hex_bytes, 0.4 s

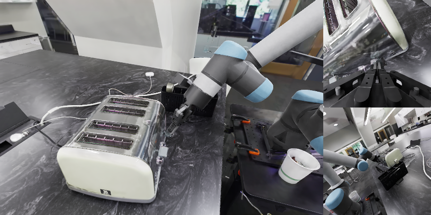R 49 351 384, -53 82 -21, 48 49 73, 1. Camera 462, 2 57 82, 100 -3 0

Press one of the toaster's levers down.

7FB7EE7E5800800800FF1
